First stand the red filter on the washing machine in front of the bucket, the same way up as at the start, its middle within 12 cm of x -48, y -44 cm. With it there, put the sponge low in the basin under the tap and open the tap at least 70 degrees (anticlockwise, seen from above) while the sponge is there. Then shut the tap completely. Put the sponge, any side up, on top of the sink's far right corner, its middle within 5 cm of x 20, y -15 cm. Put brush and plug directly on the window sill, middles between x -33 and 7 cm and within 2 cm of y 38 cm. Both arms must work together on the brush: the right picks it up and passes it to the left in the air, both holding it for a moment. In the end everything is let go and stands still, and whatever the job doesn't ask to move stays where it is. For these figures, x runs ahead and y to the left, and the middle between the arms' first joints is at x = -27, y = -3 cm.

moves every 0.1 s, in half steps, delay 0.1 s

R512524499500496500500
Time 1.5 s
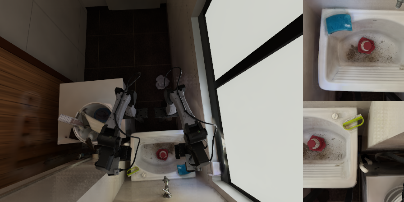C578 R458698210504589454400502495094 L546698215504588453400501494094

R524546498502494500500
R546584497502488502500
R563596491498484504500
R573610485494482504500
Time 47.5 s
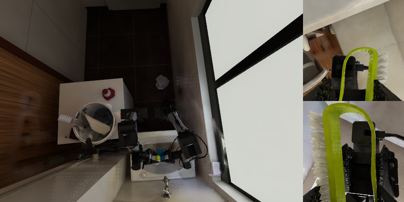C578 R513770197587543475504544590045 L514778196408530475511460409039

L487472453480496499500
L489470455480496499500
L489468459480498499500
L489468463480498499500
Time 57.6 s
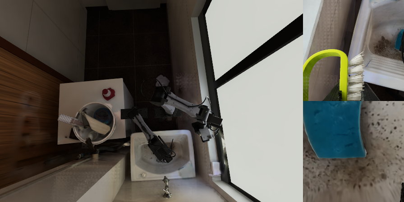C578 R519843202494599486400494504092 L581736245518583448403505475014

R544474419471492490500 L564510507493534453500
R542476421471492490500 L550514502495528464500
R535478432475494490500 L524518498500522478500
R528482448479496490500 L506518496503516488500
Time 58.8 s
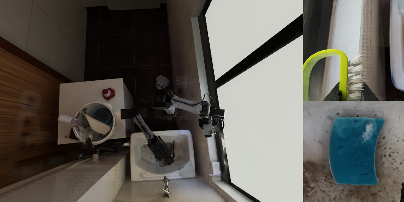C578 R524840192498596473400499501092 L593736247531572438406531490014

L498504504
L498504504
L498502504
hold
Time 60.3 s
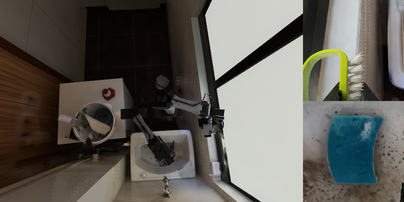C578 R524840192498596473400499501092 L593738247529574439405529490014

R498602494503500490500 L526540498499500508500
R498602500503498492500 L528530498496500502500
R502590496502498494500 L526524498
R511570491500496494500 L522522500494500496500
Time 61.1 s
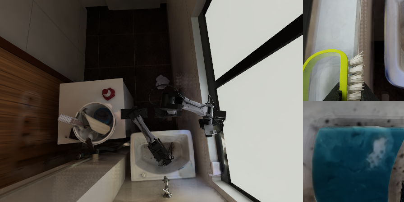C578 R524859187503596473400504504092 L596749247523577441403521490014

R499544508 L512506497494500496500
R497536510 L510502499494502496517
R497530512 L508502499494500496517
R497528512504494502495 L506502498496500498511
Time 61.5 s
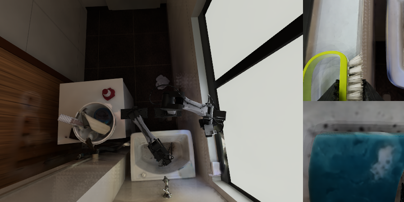C578 R525861186503596472400505504092 L597749247524577440403522490029

R495528514504496502495 L506502496
R495528514504496502490 L502496502
R493530518504496502490 L499490508
R493526518504496502490 L493480516
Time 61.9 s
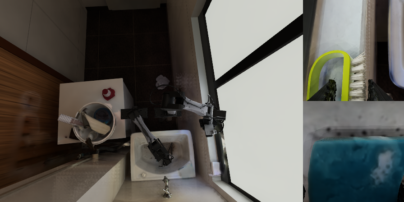C578 R525862186504596472400505503082 L597749248525576440403523490030

R495516512504496500490 L487472519
R502496504500498500490 L478456522
R504486504500498500490 L474438526
R502472506500500500492 L466416526
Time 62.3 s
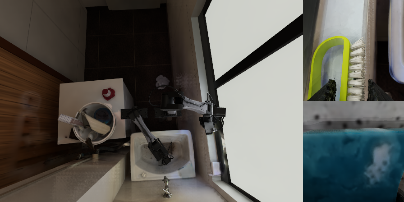C578 R524865188503596474400504502068 L597748252525576440403523488030

R501458510500500500494 L456408523
R503434510500500498495 L451416518498506504500
R508414505498500498495 L449428514498506506500
R506386494496500496505 L455456507497506508500
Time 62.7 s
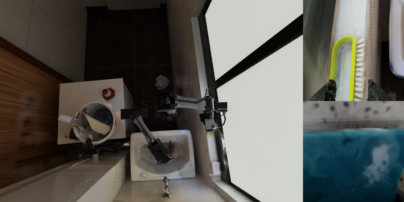C578 R520863192501597476400502502067 L595735256528575440404527488030

R509362485492500493500 L464472499497504508500
R497332484490500493500 L472482496498504506500
R487316485489500491500 L480480497
R469312492490500493500 L484480497
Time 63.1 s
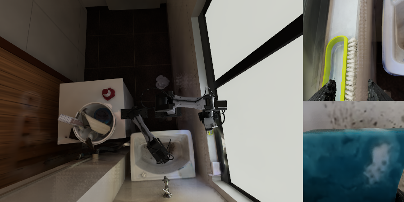C578 R517846196501598478400501501067 L592733257525575439403524490030

R456314493490500493500 L486480497
R444320502492500495500 L490482499
R433328515 L494488500
R420336522 L496494500
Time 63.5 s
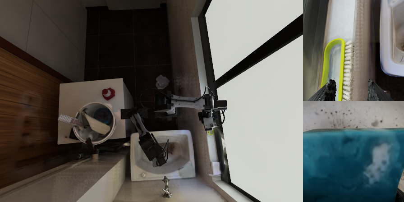C578 R509818196503596474400504503067 L590731256525575438403524490030

R412344530
R401352539502498500500
R396360549502500502500
R389380570502508504500
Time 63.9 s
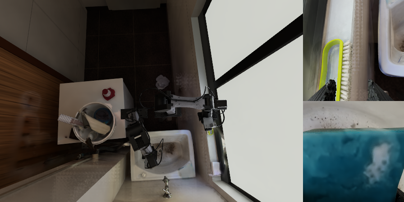C578 R495794198503596471400505505067 L589731256524575438403523490030

R383396588504516506500
R380422607503526508500
R379440615503534508500
R394456607501534508500
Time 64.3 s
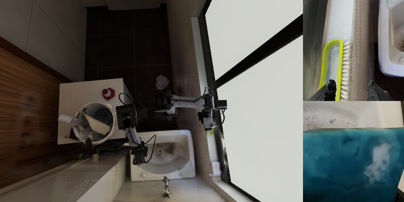C578 R476777209499595470401504516067 L589731256524575438403523490030

R407466593501532510500
R426474573501524510500
R439480562501520510500
R461490543501512508500
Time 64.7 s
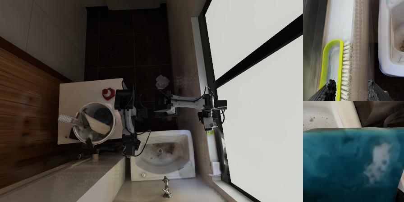C578 R462771221493595470406503533067 L589731256524575438403523490030

R478496528501506508500
R489498519502502506500
R489498513500502506500
R489498511500502506500
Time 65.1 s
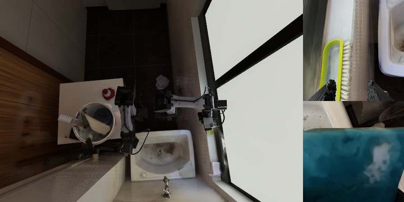C578 R460770224491595471407502535067 L589731256524575438403523490030

R489496509498502506500
R491496509498502506500
R494496506
R496498502
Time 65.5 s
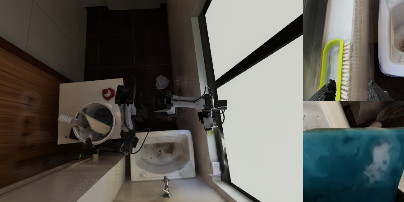C578 R459770225489595470407500536067 L589731256524575438403523490030

hold
hold
hold
hold
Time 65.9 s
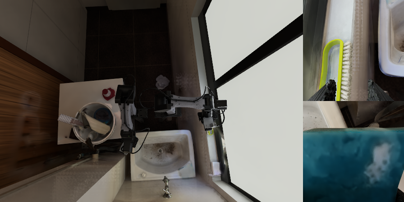C578 R458770225488595471407499536067 L589731256524575438403523490030

L481508481502504506500
L465516459503506510500
L433532425505512518510
L409550407508514527510
L395570398512512533512
L397574396514506531507
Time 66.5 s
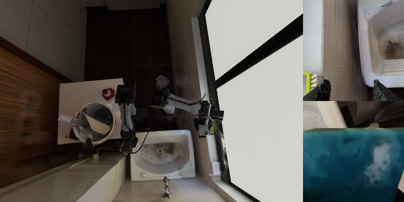C578 R458770225488595471407499536067 L577732243510576436402517504041

L399576396510502527508
L403574399504498522505
L405574401497496516505
L407572397489494511500
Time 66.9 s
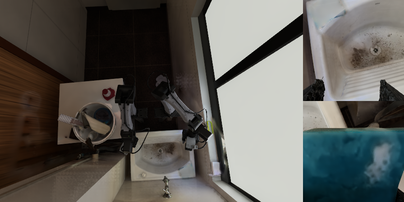C578 R458770225488595471407499536067 L555743225488579440402501520050

L409572397481494507500
L413568395476492504500
L418562394472490502500
L422554392468490502500
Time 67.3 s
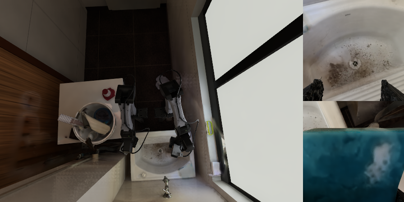C578 R458770225488595471407499536067 L532758212476576439405495530052

L422546386464490501500
L418542384462490501500
L411542377462490501500
L405542373462488501500
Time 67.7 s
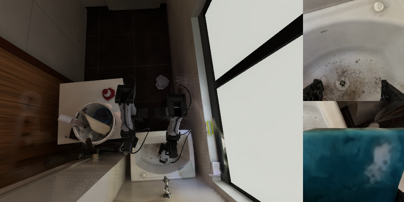C578 R458770225488595471407499536067 L516769200472572436407495536052

L406536365464484501500
L405524353464482501500
L418514366468480502500
L434518391474480502500
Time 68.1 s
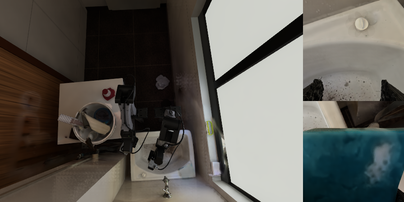C578 R458770225488595471407499536067 L497781184470568433408497539052

L458522423482482501500
L472528444488482499500
L490518467490484499500
L499510480492486499500
